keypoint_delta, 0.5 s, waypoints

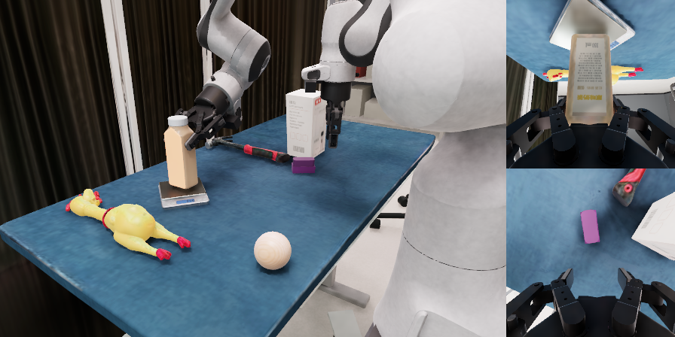R 209 297 921, 0 100 0, 10 0 99, 65. L -164 256 779, -49 49 -72, 82 -2 -57, 56. Camera 390, 0 38 92, 100 0 0

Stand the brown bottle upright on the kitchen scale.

R500500500499500496501500505 L500507500464505526530501480
